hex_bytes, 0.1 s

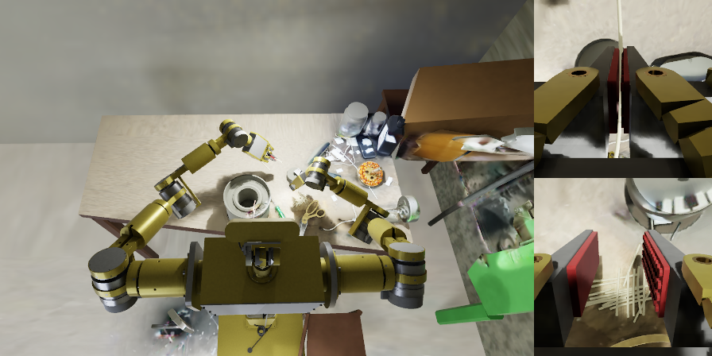R 165 1293 645, -15 96 22, 82 0 57, 28. L 54 1223 750, 52 85 14, 40 -38 84, 1. Camera 1372, 2 88 47, 100 -2 0

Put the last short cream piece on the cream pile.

8D57BA782800800800A42800800800800800800FFF
